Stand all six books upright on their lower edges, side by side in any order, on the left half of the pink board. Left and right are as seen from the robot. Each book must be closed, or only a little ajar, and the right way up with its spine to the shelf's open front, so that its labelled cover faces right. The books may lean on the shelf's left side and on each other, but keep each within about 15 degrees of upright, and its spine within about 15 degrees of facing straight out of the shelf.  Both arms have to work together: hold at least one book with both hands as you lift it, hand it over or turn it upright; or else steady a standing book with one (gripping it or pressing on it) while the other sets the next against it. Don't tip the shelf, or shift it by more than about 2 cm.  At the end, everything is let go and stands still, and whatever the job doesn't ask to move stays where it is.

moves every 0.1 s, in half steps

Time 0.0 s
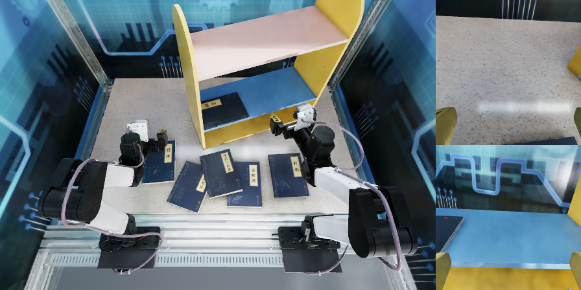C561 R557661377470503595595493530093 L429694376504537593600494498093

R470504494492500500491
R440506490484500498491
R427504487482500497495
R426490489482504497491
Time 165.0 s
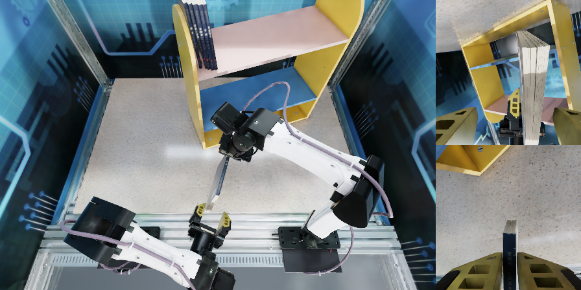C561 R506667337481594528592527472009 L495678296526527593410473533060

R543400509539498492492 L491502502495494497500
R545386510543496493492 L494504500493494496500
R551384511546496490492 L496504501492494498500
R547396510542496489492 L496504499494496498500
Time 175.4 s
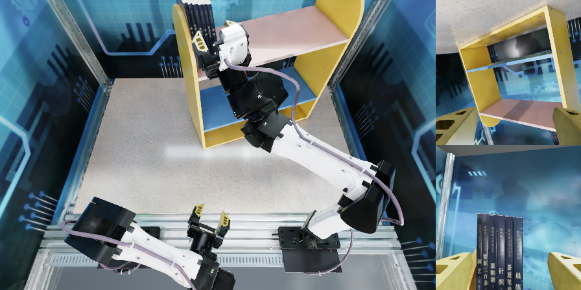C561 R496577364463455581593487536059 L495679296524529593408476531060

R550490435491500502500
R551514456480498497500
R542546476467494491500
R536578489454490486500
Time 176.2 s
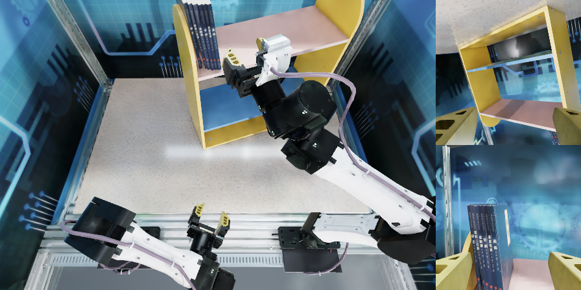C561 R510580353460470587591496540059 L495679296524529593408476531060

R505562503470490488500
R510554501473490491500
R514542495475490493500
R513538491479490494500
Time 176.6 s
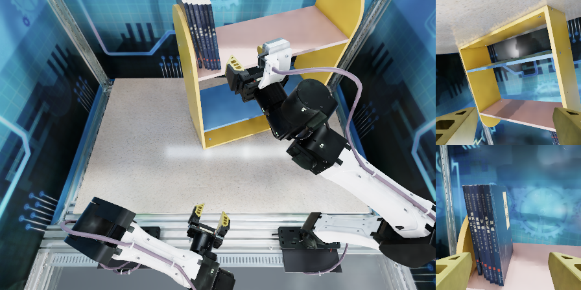C561 R512585354459478588591498542059 L495679296524529593408476531060

R513536491479490494500
R513534491479490494500
R510530492481490495500
R508524492485492496500
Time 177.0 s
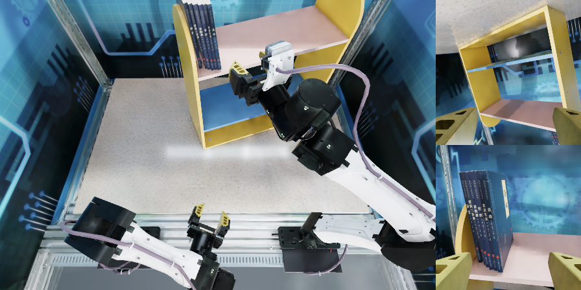C561 R514588354456486589590499544059 L495679296524529593408476531060

R506516491488492499500
R506508491492494500500
R506504491494494500500
R506504491494496500500
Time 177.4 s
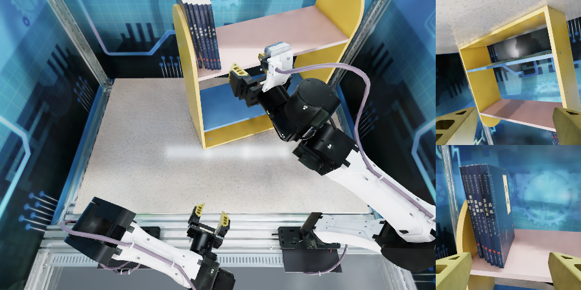C561 R513590354455488589589499545059 L495679296524529593408476531060

R506504491494496500500
R506502491494496500500
R505500495
R503498497
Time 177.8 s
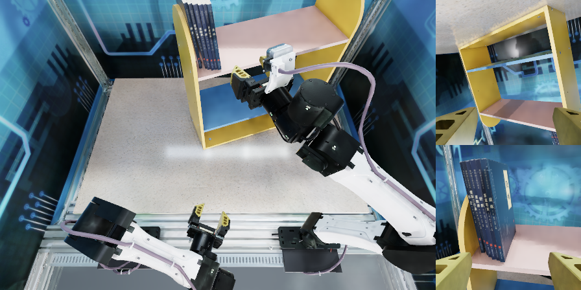C561 R514591353454491588589500546059 L495679296524529593408476531060

R501494498
R501490498
R501490498
R500494500
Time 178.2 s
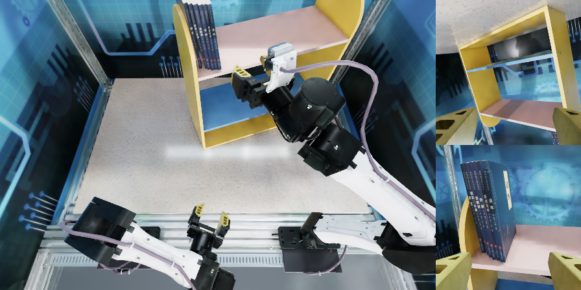C561 R514590353453491588588501547059 L495679296524529593408476531060

hold
hold
hold
hold
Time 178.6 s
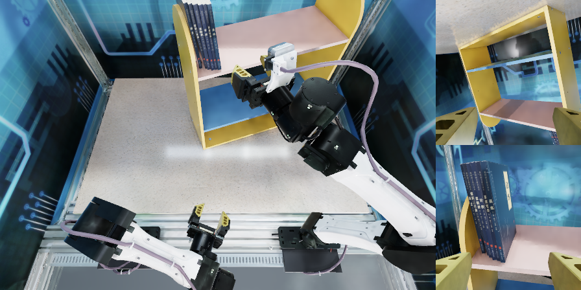C561 R514590353453490588588501547059 L495679296524529593408476531060

hold
hold
hold
hold
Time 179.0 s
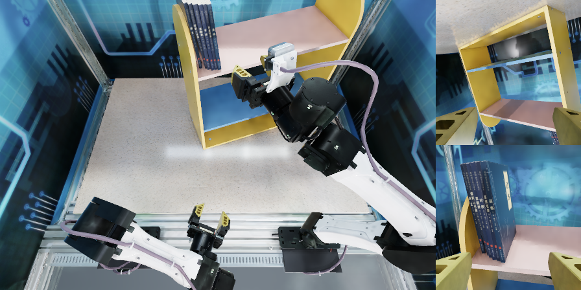C561 R514590353453490588588501547059 L495679296524529593408476531060

hold
hold
hold
hold
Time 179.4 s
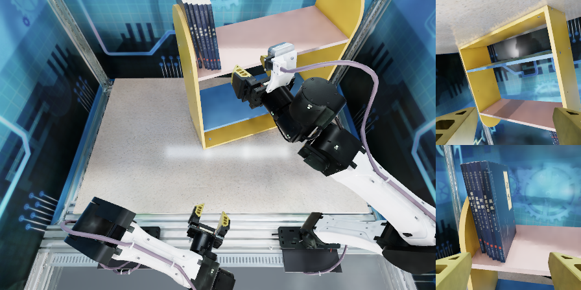C561 R514590353454490588588501547059 L495679296524529593408476531060

done
